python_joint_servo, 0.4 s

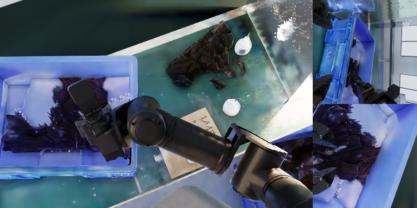R joints -35 -7 45 -93 -84 51 -75, 495 44 86, 55 8 -83, 14 -99 0, 45. L joints 74 6 7 -148 9 -4 -5, 259 232 190, 95 -12 -29, -12 -99 3, 92. Camera 134 2 1101, 30 -12 -95, -38 -93 0
right.servo_j([-0.606, -0.125, 0.790, -1.624, -1.474, 0.887, -1.312])
right.gripper.move(0.045)
left.servo_j([1.294, 0.104, 0.120, -2.579, 0.163, -0.063, -0.085])
left.gripper.move(0.092)

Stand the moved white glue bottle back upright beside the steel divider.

right.servo_j([-0.605, -0.130, 0.784, -1.645, -1.479, 0.886, -1.321])
